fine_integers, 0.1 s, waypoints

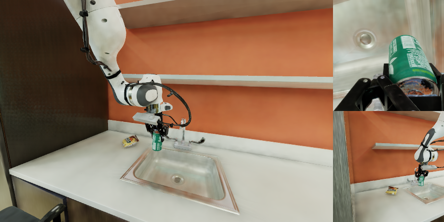R 564 -128 139, 21 -6 -98, 21 98 -1, 58. Camera 23 -326 394, 95 27 -16, 29 -96 5
56375,-12814,13868,3118,29108,-532,5836

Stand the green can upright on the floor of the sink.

53442,-16085,4693,4725,28650,-573,1878
